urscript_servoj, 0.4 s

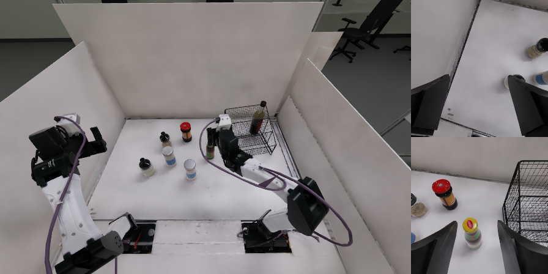R joints 37 80 55 17 25 3, 390 -89 255, 96 20 -17, 21 -98 1, 63. L joints 33 59 80 -49 15 8, 258 426 338, 86 24 -46, 27 -96 0, 92. Camera -126 -36 850, 63 0 -77, -1 -100 -1
servoj([0.6510, 1.4007, 0.9646, 0.2932, 0.4367, 0.0569]) # right
rq_move(80) # right
servoj([0.5739, 1.0231, 1.3997, -0.8588, 0.2633, 0.1472]) # left
rq_move(0) # left

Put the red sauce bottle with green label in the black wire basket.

servoj([0.7271, 1.4662, 0.9163, 0.3604, 0.5390, 0.0957]) # right
rq_move(76) # right
